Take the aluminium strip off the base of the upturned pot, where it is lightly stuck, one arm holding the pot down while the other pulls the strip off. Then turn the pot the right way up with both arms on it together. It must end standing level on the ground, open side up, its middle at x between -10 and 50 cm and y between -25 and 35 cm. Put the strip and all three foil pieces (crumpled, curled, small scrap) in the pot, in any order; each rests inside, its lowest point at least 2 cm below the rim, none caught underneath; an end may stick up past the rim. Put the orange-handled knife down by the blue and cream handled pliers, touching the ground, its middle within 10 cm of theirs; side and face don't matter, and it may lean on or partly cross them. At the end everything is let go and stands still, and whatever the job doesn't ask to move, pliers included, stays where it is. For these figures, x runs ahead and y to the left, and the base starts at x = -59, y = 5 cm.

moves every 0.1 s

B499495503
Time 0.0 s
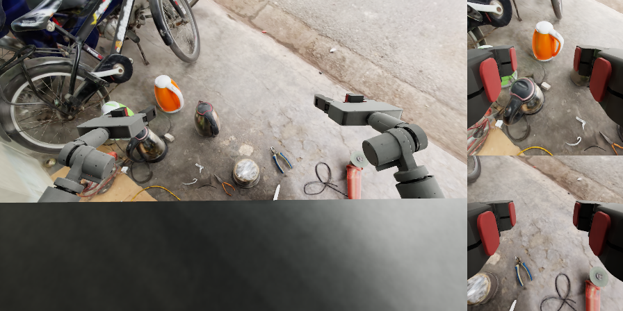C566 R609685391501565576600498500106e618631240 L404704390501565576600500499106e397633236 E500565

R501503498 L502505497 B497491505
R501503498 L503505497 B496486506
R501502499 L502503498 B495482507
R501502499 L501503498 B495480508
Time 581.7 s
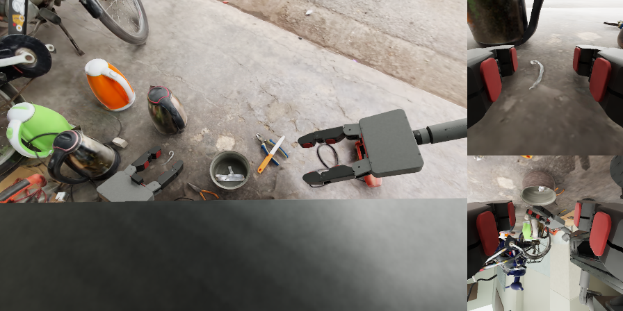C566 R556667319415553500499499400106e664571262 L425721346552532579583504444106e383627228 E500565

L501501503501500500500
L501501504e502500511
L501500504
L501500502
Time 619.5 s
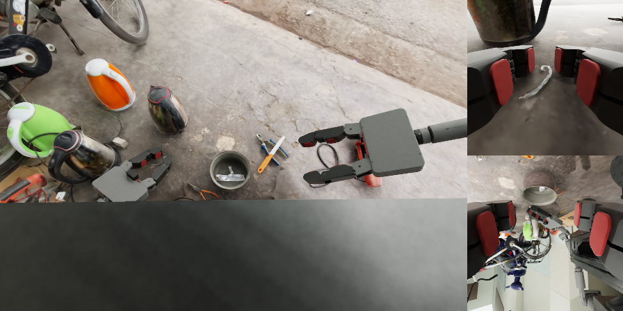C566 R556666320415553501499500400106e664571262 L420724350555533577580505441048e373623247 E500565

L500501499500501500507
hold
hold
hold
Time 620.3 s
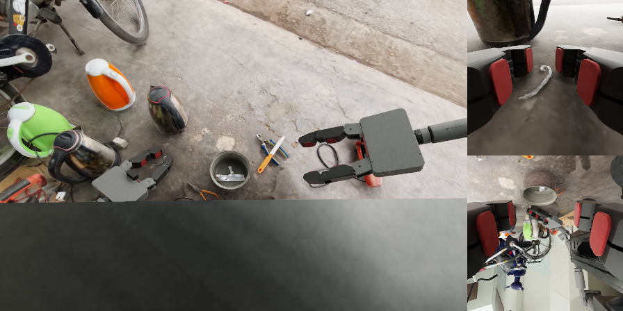C566 R556666320415553501499500400106e664571262 L420724350555533577580505440050e373623247 E500565

hold
hold
hold
hold
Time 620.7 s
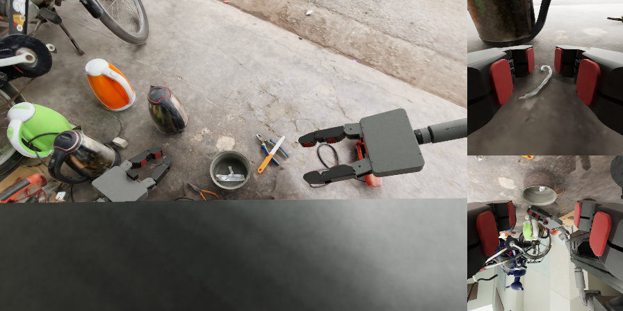C566 R556666320415553501499500400106e664571262 L420724350555533577580505440048e373623247 E500565

L500500500500500500505
hold
hold
hold
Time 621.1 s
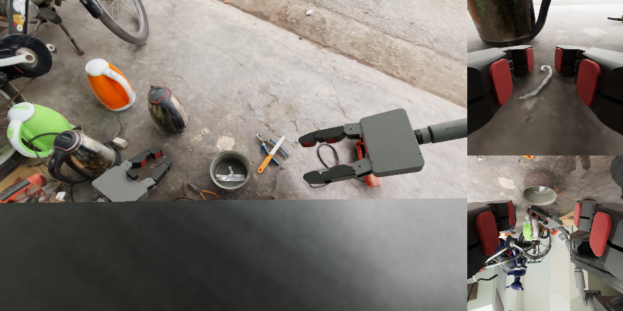C566 R556666320415553501499500400106e664571262 L420724350555533577580505440049e373623247 E500565

L500501500500500500505
hold
hold
hold
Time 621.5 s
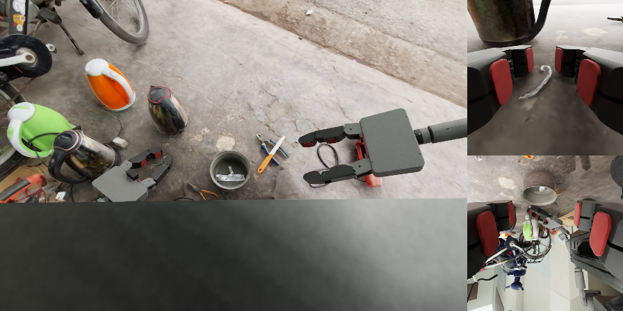C566 R556666320415553501499500400106e664571262 L420724350555533577580505440048e373623247 E500565

hold
L500500500500500500505
hold
hold
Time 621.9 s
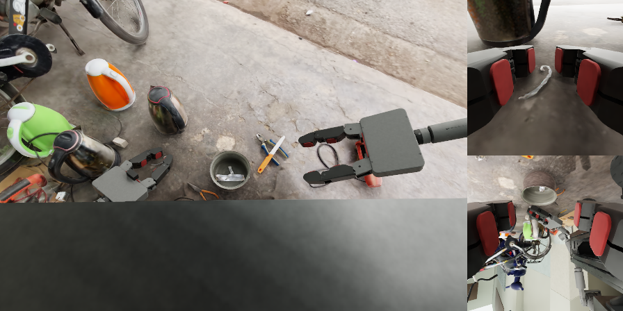C566 R556666320415553501499500400106e664571262 L420724350555533577580505440047e373623247 E500565

L500501500500500500505
L500501500500500500505
hold
L500500500500500500507
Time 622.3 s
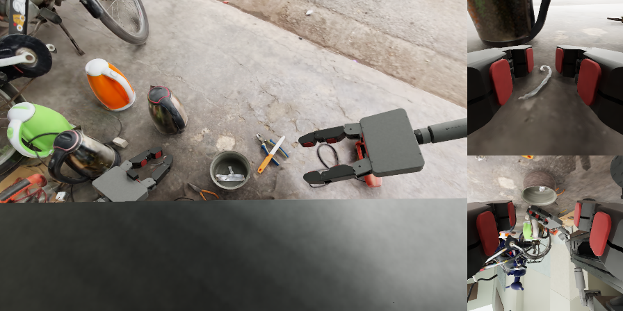C566 R556666320415553501499500400106e664571262 L420724350555533577580505440047e373623247 E500565

hold
L500500500500500500507
hold
hold
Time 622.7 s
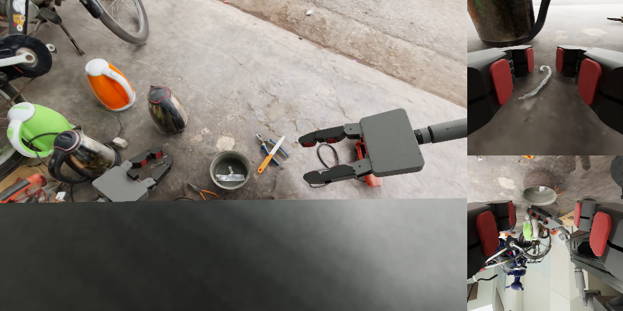C566 R556666320415553501499500400106e664571262 L420724350555533577580505440049e373623247 E500565

hold
hold
L500500500500500500506
hold
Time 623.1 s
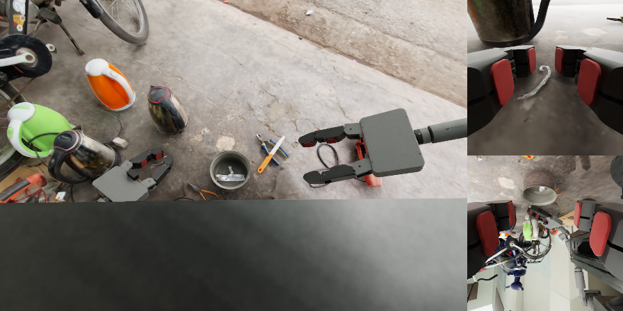C566 R556666320415553501499500400106e664571262 L420724350555533577580505440047e373623247 E500565

hold
L500501500500500500505
hold
L500501499500500500513
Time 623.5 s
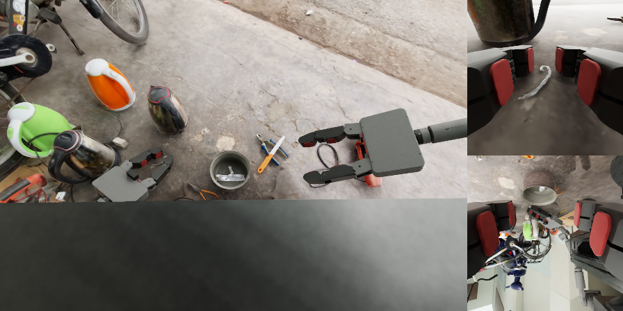C566 R556666320415553501499500400106e664571262 L420724350555533577580505440049e373623247 E500565

hold
hold
hold
L500500500500500500506
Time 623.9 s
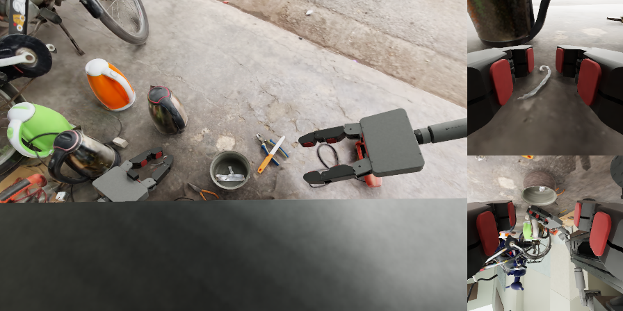C566 R556666320415553501499500400106e664571262 L420724350555533577580505440048e373623247 E500565

hold
hold
hold
hold
